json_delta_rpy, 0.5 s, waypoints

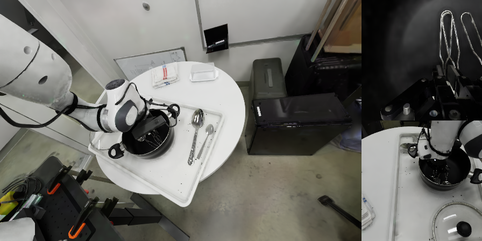R 532 -22 22, -1 1 -100, -86 51 1, 15. Camera 391 -463 604, 35 49 -80, 52 -81 -26

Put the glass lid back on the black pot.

{"arm": {"position": {"x": -1.1, "y": -0.7, "z": 5.1}, "rotation": {"roll": -0.2, "pitch": -0.3, "yaw": -0.2}, "grip": 0.18}}
